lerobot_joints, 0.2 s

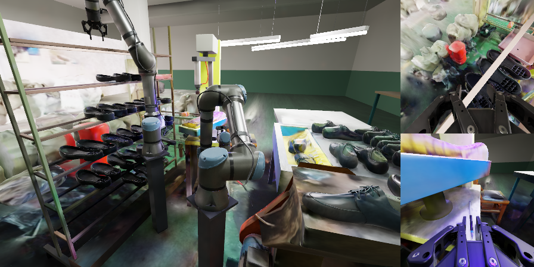R joints -35 -146 -112 55 88 1, 523 206 -18, 56 74 -38, 80 -60 1, 28. L joints 60 -92 -24 -143 66 77, -161 678 700, 7 46 -89, 94 -32 -8, 66. Camera -449 -805 523, 57 75 -33, 79 -61 0
{"right_j1.pos": -34.7, "right_j2.pos": -145.8, "right_j3.pos": -112.5, "right_j4.pos": 54.9, "right_j5.pos": 88.5, "right_j6.pos": 0.6, "right_grip.pos": 32, "left_j1.pos": 60.4, "left_j2.pos": -91.6, "left_j3.pos": -24.2, "left_j4.pos": -143.3, "left_j5.pos": 65.7, "left_j6.pos": 77.3, "left_grip.pos": 75}

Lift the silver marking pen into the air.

{"right_j1.pos": -34.8, "right_j2.pos": -145.8, "right_j3.pos": -112.5, "right_j4.pos": 54.9, "right_j5.pos": 88.6, "right_j6.pos": 0.6, "right_grip.pos": 0, "left_j1.pos": 60.4, "left_j2.pos": -91.6, "left_j3.pos": -24.2, "left_j4.pos": -143.3, "left_j5.pos": 65.7, "left_j6.pos": 77.3, "left_grip.pos": 76}
